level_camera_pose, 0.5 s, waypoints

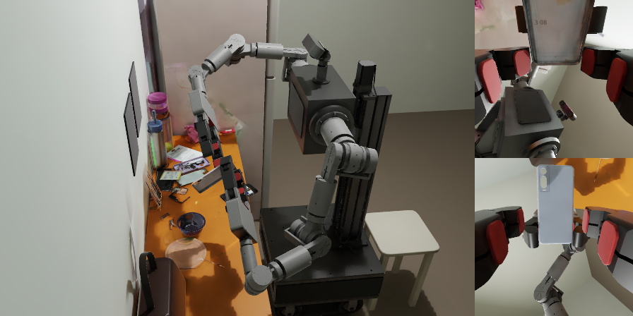R -88 936 1353, 20 42 -89, 30 83 46, 106. L -21 944 1324, -17 -40 90, -26 -86 -44, 63. Camera 1273, 0 56 83, 100 0 0
R478734588520542411530583546106 L495736581483460590474414456063

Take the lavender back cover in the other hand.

L494735580482457588474415453052
